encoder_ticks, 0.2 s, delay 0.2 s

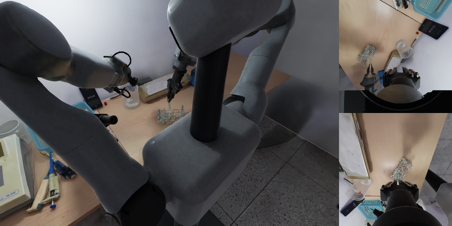R joints 103 46 -146 109 -111 9 56, 391 -232 133, 4 38 -92, -100 4 -3, 10. L joints 89 81 -64 -108 61 -2 -6, 517 -113 250, 49 -59 -64, 87 35 35, 28. Camera -160 258 733, 54 -49 -69, -67 -74 0
3222,2575,383,3284,788,2147,2680,10,3066,2970,1315,815,2738,2025,1981,28

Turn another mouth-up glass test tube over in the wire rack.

3209,2567,390,3291,781,2153,2669,0,3066,2970,1315,815,2738,2025,1981,28
